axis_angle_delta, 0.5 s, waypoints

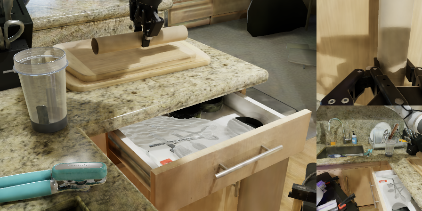R 654 -418 256, 22 -11 -97, -78 57 -24, 42. Camera 236 538 590, 32 -83 -46, -93 -36 0

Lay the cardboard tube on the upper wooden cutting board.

position: 3.8 -0.9 0.2; rotation: -0.23 0.42 -0.88 5.8; gripper: 4.2
